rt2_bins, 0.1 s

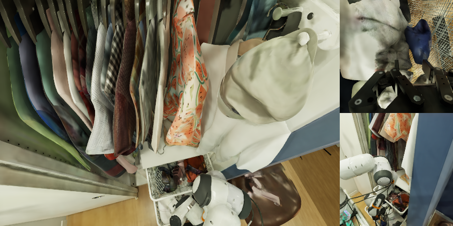R 236 -103 -300, 16 -31 -94, -96 17 -21, 49. Camera 298 13 1036, 47 -10 -88, -20 -98 1

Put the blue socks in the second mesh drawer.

0 128 128 128 128 128 128 113
